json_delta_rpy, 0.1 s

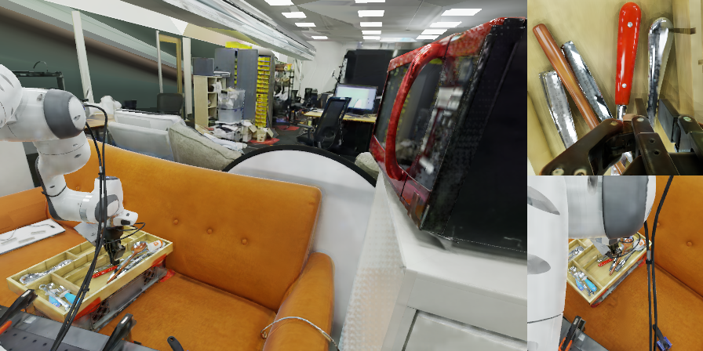R 559 253 131, -6 2 -100, 38 93 0, 17. Camera -134 -465 838, 92 19 -35, 22 -97 6

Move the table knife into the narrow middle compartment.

{"arm": {"position": {"x": -0.5, "y": 0.0, "z": -0.7}}}
